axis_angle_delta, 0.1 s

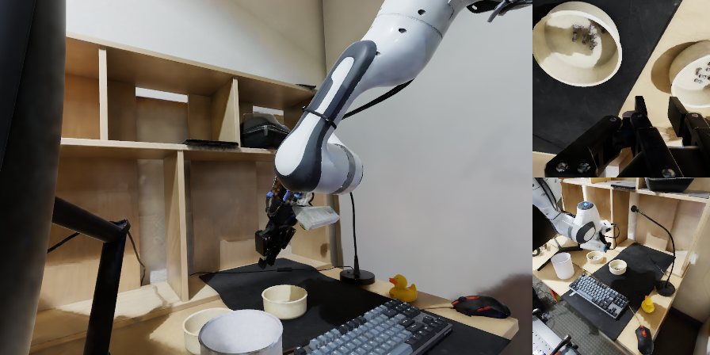R 652 110 161, 40 15 -90, -32 95 1, 28. Camera 111 450 331, 84 -54 5, -54 -84 -5

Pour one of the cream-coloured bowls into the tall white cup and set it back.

position: 2.2 -1.5 -3.7; rotation: -0.38 -0.57 0.73 3.9; gripper: 4.0
